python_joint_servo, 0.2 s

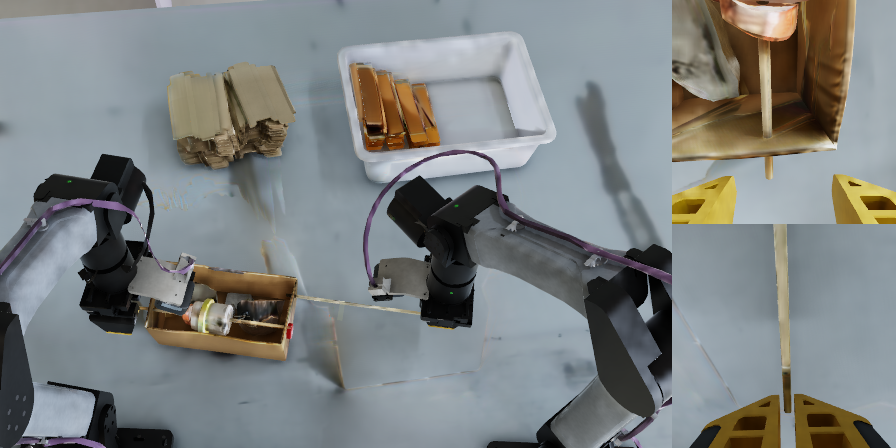R joints 40 88 58 -59 -1 -44, 193 -147 70, 0 1 -100, 99 -11 0, 3. L joints -8 73 50 -68 3 87, 181 275 86, -5 -5 -100, -100 9 4, 45. Camera -271 -20 1053, 52 2 -85, 4 -100 0
right.servo_j([0.701, 1.536, 1.004, -1.036, -0.009, -0.760])
right.gripper.move(0.003)
left.servo_j([-0.147, 1.280, 0.865, -1.193, 0.054, 1.513])
left.gripper.move(0.045)

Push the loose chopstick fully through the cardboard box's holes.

right.gripper.move(0.000)
left.servo_j([-0.140, 1.284, 0.834, -1.121, 0.082, 1.536])
